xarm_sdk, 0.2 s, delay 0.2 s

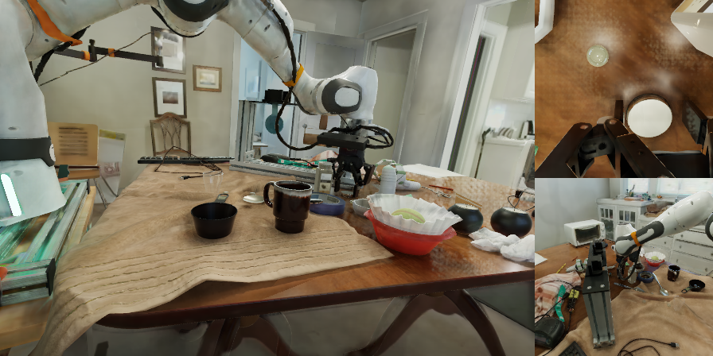R 770 -89 11, 4 2 -100, -32 95 1, 55. Camera 195 -650 210, 46 86 -22, 89 -46 8
arm.set_servo_cartesian([770.5, -89.4, 11.3, 179.6, 2.7, -161.1])
arm.set_gripper_position(547)

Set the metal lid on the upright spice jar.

arm.set_servo_cartesian([776.3, -90.5, 9.2, 180.2, 3.9, -161.0])
